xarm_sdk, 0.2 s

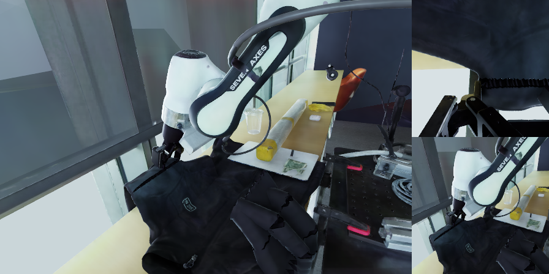R 765 214 116, 39 1 -92, -1 100 0, 69. Camera 341 578 444, 54 -73 -41, -82 -56 -9
arm.set_servo_cartesian([765.0, 213.8, 116.2, 179.7, 22.7, -179.7])
arm.set_gripper_position(657)

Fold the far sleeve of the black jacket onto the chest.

arm.set_servo_cartesian([742.6, 210.7, 123.8, 179.7, 24.0, -179.7])
arm.set_gripper_position(295)
